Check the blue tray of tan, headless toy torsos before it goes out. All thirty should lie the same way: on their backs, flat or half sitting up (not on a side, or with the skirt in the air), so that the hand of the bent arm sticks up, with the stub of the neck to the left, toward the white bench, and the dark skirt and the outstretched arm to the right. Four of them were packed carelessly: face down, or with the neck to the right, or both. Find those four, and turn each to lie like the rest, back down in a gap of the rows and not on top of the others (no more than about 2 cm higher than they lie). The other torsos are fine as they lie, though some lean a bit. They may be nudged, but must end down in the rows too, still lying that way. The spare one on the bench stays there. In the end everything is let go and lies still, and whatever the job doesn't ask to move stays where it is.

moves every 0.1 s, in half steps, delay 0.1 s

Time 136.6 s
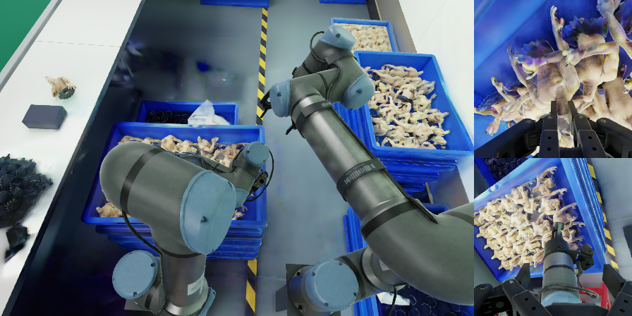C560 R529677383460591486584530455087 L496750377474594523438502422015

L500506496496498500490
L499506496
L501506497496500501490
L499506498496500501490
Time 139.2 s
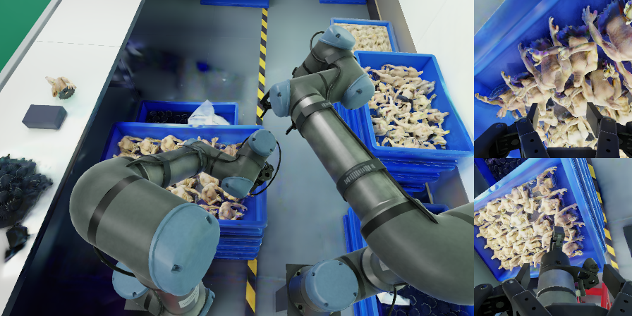C560 R529677383460591486584530455087 L498733374474595519438499421066

L504392499500500500515
L501432497
L500470500
hold
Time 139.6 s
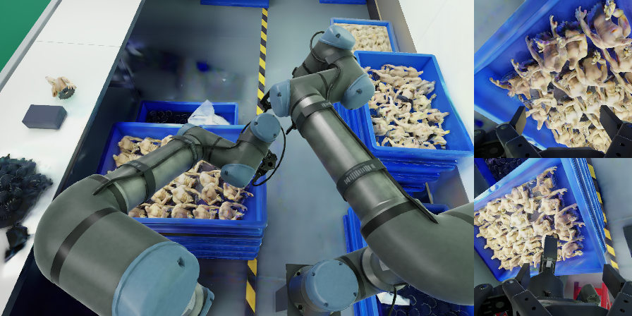C560 R529677383460591486584530455087 L499717374474595519438499421087

hold
hold
hold
hold
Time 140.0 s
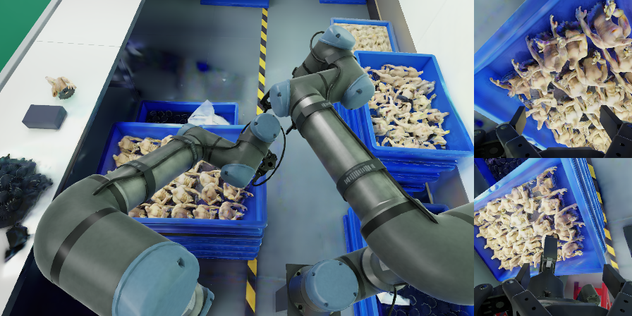C560 R529677383460591486584530455087 L499717374474595519438499421087

hold
hold
hold
hold
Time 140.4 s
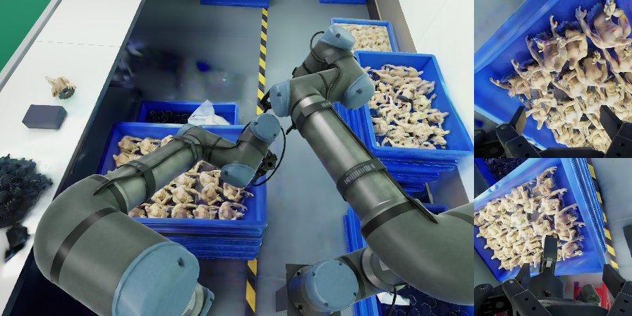C560 R529677383460591486584530455087 L499717374474594519438499421087

hold
hold
hold
hold
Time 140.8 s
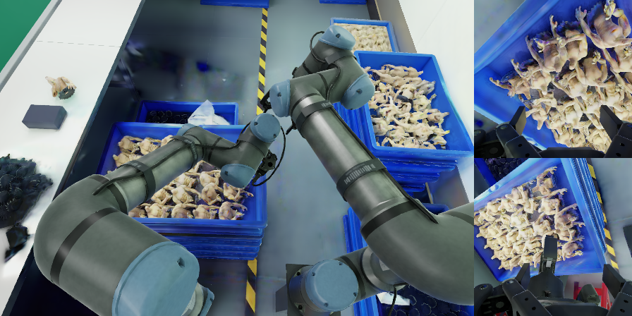C560 R529677383460591486584530455087 L499717374474594519438499421087

done
